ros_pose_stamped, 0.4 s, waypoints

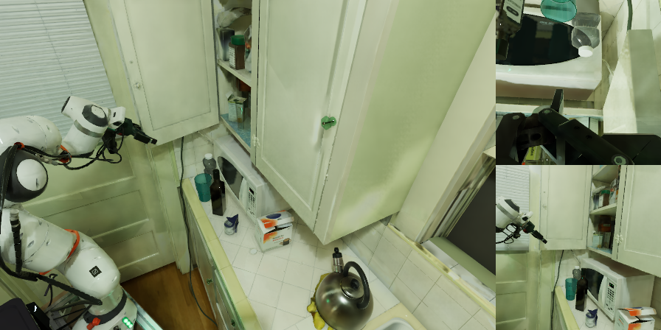R 480 304 399, 73 -23 -65, 29 96 -1, 88. Camera -77 -654 1006, 64 49 -59, 61 -79 1
pose: {position: {x: 0.4799, y: 0.3042, z: 0.3990}, orientation: {x: 0.131, y: 0.898, z: -0.066, w: 0.414}}
gripper: {position: 0.0883}

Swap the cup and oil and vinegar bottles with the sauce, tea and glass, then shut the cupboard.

pose: {position: {x: 0.4651, y: 0.2311, z: 0.3969}, orientation: {x: 0.114, y: 0.902, z: -0.052, w: 0.412}}
gripper: {position: 0.0886}
